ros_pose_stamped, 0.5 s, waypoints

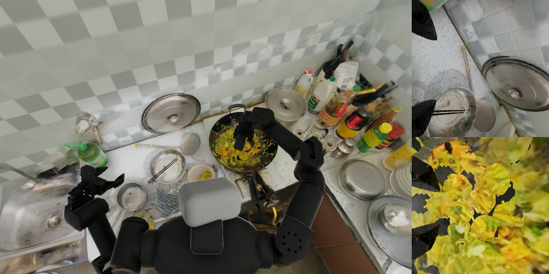R 582 -203 189, 20 -4 -98, 38 93 4, 51. L 372 449 233, 76 -30 -58, -36 -93 1, 92. Camera -44 3 1290, 50 0 -87, 0 -100 0
right_pose: {position: {x: 0.5818, y: -0.2032, z: 0.1892}, orientation: {x: 0.193, y: 0.976, z: -0.002, w: 0.105}}
right_gripper: {position: 0.0514}
left_pose: {position: {x: 0.3720, y: 0.4487, z: 0.2328}, orientation: {x: 0.874, y: -0.159, z: 0.451, w: 0.087}}
left_gripper: {position: 0.0924}

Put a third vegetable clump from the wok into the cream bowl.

right_pose: {position: {x: 0.5855, y: -0.2058, z: 0.1627}, orientation: {x: 0.194, y: 0.976, z: -0.004, w: 0.103}}
right_gripper: {position: 0.0525}
